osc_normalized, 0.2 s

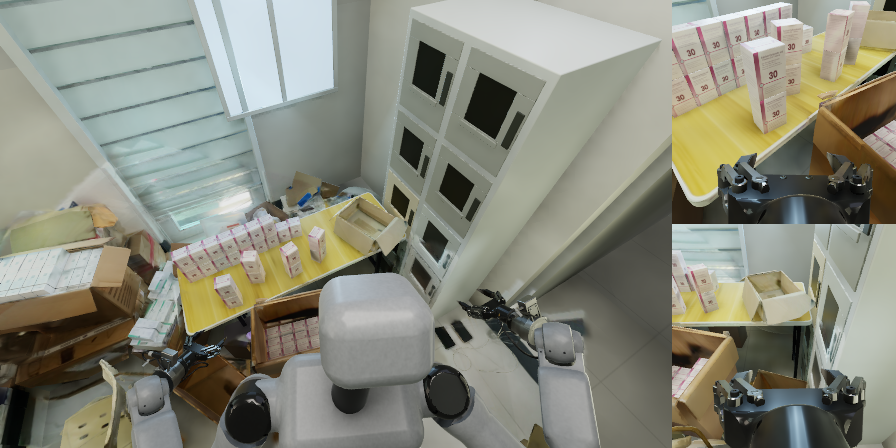R 300 -445 264, 74 32 -60, 40 -92 0, 88. L 297 457 111, 75 -29 -60, -37 -93 -2, 88. Camera -119 21 1212, 63 -3 -77, -8 -100 -2

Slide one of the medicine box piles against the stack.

[0.000, 0.000, 0.000, 0.000, 0.000, 0.000, -1.00, 0.016, -0.036, -0.001, -0.001, 0.013, 0.016, -1.00]
